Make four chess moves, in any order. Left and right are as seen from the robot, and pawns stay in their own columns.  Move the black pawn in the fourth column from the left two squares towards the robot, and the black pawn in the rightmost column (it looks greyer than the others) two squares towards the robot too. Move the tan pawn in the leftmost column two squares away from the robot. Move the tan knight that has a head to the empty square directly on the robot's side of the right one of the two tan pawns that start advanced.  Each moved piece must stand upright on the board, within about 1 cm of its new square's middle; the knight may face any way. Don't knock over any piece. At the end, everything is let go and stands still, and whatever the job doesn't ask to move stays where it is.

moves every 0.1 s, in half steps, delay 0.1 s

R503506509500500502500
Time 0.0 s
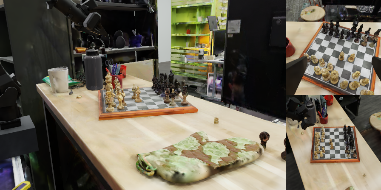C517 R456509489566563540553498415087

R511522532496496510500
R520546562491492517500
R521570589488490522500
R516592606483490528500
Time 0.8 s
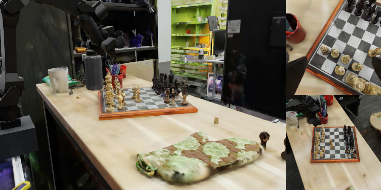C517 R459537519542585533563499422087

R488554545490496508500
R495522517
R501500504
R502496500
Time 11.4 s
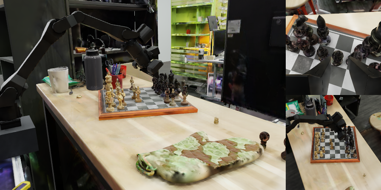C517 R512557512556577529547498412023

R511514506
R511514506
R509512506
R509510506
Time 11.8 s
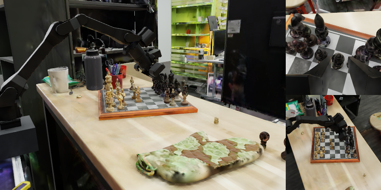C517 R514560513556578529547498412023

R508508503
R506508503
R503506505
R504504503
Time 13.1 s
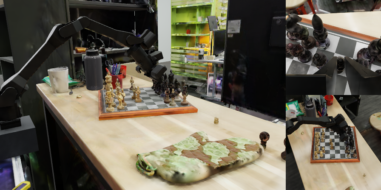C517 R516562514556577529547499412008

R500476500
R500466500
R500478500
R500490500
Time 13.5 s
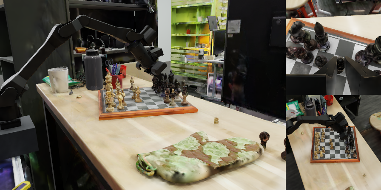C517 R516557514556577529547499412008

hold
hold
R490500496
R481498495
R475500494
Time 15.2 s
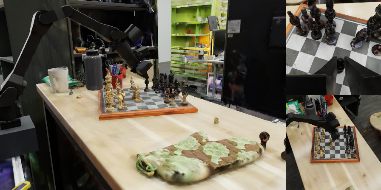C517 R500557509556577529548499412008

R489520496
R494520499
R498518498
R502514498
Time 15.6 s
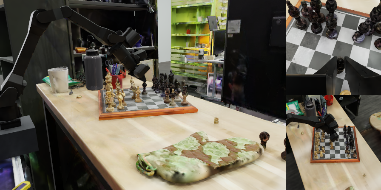C517 R498560509556577530548499412008

R500512498
R500506500
hold
R500502500498500500515
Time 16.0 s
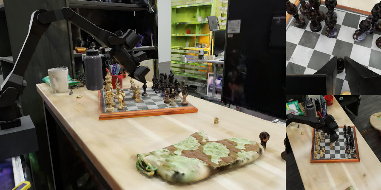C517 R498562509556577530548499412008

R500502500498500500515
R500498500500500500511
hold
hold
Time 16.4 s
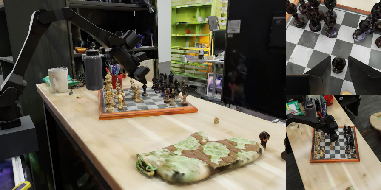C517 R498562509557577529547498412022

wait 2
R496490497
R493482495
R483466491
R478452488
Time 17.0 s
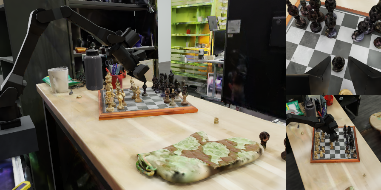C517 R497559508557577529547498412022

R472440485
R472438485
R483464491
R494488499
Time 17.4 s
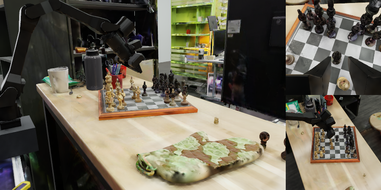C517 R492548505557577529548498412022

hold
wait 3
R510502492500502502500
R533502471497508504500
R565500442497516506500
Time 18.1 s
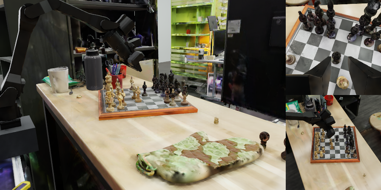C517 R493547504556578528547498411022

R586502415496522510500
R591508396496524511500
R587510385496526511500
R574512389496524511500
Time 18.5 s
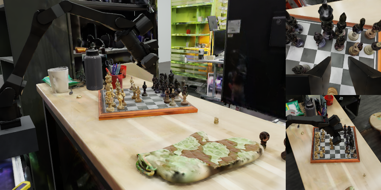C517 R510548487555582518532499405022

R555512406496520510500
R533508441499512506500
R512502476
hold
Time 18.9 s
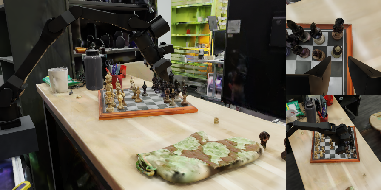C517 R519551471551585510521499402022

hold
hold
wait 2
R506512501
R512522502
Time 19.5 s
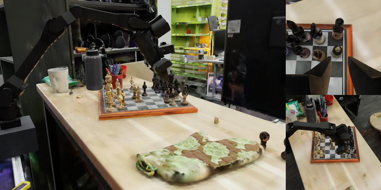C517 R520551471551585510521499402022

R510518502
R510518502
R513518504
R512516502
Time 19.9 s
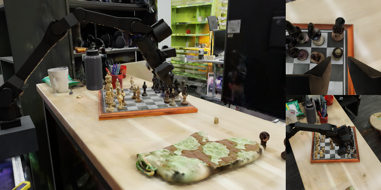C517 R522555471551585510521499402022

R512516502
R512514502
R510514502
R508514501
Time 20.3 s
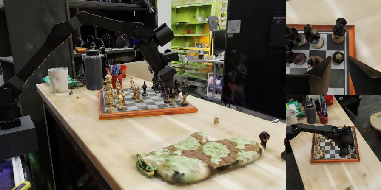C517 R524558472551585510521499402022

R510512502
R506510501
R506506501
R504506501
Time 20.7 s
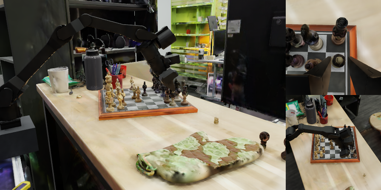C517 R525560472551585510521499402022

R504504501
R502504500
R500502500500498500483
R498502500500498500483
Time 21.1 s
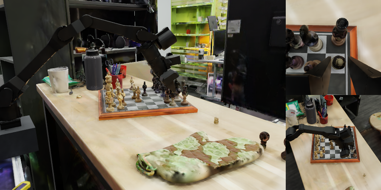C517 R526561472551585510521499402016

R500502500500500500495
hold
hold
hold
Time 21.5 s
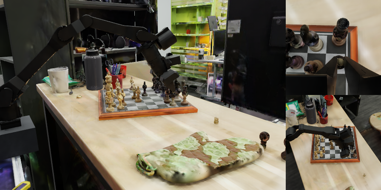C517 R526561472551585511522499402007

R500494500
R500488500
R500476500
R500468500
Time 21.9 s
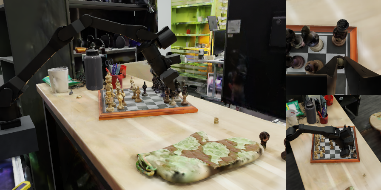C517 R526560472551585511522499402007

R500478500
R500492500
hold
hold
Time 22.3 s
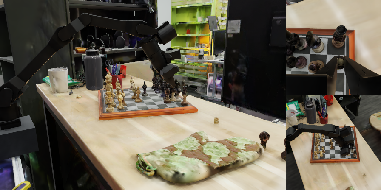C517 R526556472551585511522499402007

hold
R490500500
R480500499
R476498498
R476496498
R476498498
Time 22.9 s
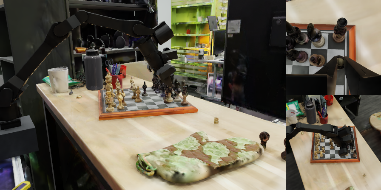C517 R522556472551585511522499402007

R476498496
R476498498
R476498498
R476500498
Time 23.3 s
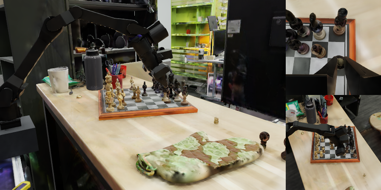C517 R517556471551585511522499402007

R474500498
R476500496
R476502496
R474502498
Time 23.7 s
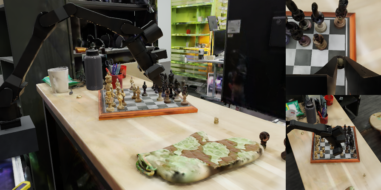C517 R512556471551585511522499402007

R474504498
R476506496
R478508496
R484512497
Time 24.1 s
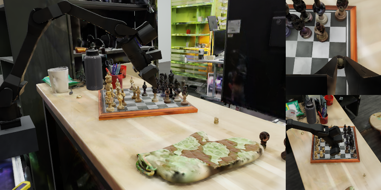C517 R507556470551585511522499402007

R490518498
R494518499
R498518500
R500512500
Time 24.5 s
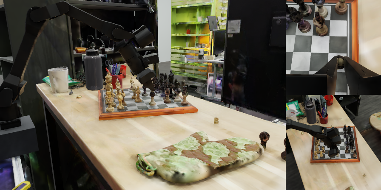C517 R505560470551585511522499402007

R500510500
R500506500
R500504500
R500502500500500500516
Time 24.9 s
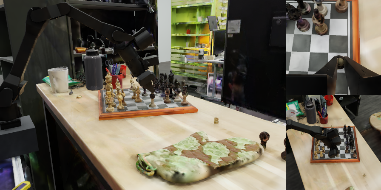C517 R505561470551585511522499402007

R500500500500500500516
R500500500500500500511
hold
hold
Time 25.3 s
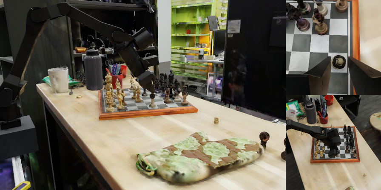C517 R505561470551585511522499402022

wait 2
R496492499
R492482499
R486462500500484500500
R480446499498468500500
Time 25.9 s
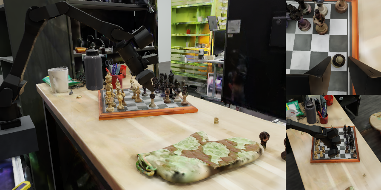C517 R504559470551585511523499403022

R476436498498458500500
R474434498498458500500
R484460499500476500500
R494486499500494500500
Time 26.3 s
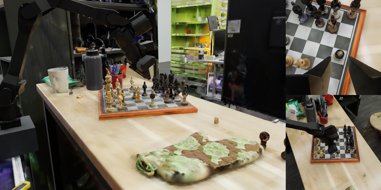C517 R500547469547585523547499412022

hold
hold
hold
hold
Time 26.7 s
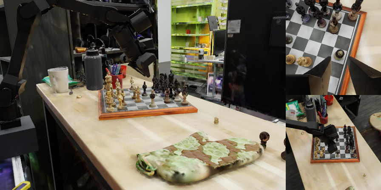C517 R500546469547585524547499412022

R490502500498496502500
R465506502493484507500
R435510503484468511500
R408510504479456517500
R390510501478448519500
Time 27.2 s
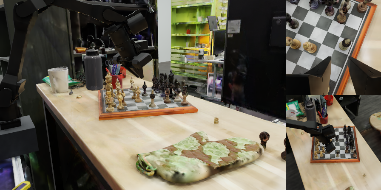C517 R491547469538589524560496420022

R386508501480446519500
R392508500485450518500
R413504497489460514500
R445502499494474509500
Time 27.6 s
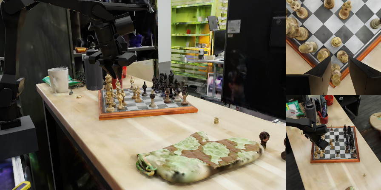C517 R470548469518596523585497447022

R480500499497490504500
R496500501
hold
hold
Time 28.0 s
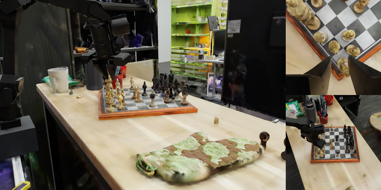C517 R465548468513597523589499454022

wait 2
R499508504500486500500
R499516506500470500500
R499522508500462500500
R499524508500462500500
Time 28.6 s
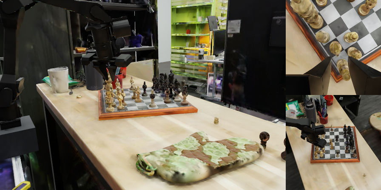C517 R465550469510597524594499465022

R501522506498464500500
R501522508498464500500
R501522506500478500500
R499522506500492500500
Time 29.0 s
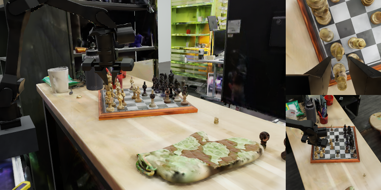C517 R465554470504597525599499488022

R499518506
R501516506
R501516504
R500510502
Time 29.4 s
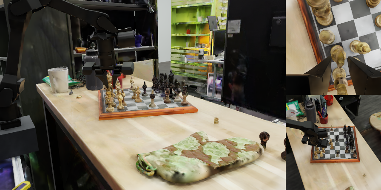C517 R465558471504597525600499490022

R498508502
R500508502
R498506502
R500504502
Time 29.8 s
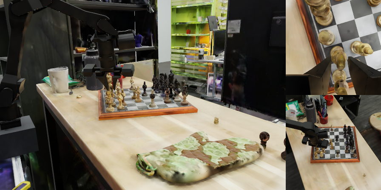C517 R465559472504597525600499490022

R500502500500500502483
R500500500500500500483
hold
hold
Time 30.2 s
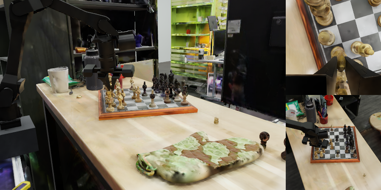C517 R465560472503597525600499490007

hold
hold
R500494500
R500488500
R500472500
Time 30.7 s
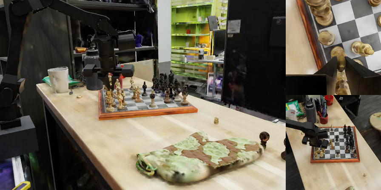C517 R465559472503597525600499490007

R500458502
R500470502
R498488500
hold
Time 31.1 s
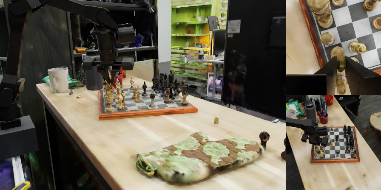C517 R465553472503597525600499490007

hold
R505502509
R509502518
R512500522
R512498522
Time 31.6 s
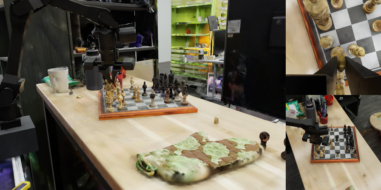C517 R466554474503597525600499490007

R512498522
R512500522
R513500520
R512500522
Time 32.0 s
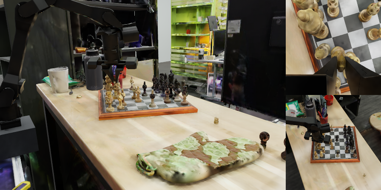C517 R468554479503597525600499490007

R515498519
R517498517
R520498512
R523498508
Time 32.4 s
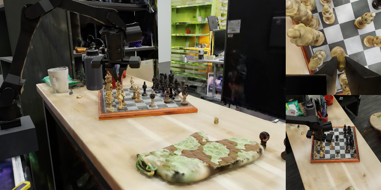C517 R471554482503597525600499490007

R525500506
R525498506
R525498506
R523498506
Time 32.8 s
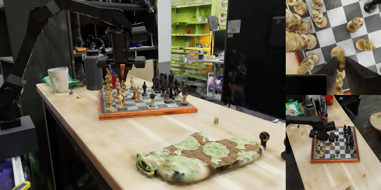C517 R476554484503597525599499490007

R524504504
R522508504
R514516502
R508520503
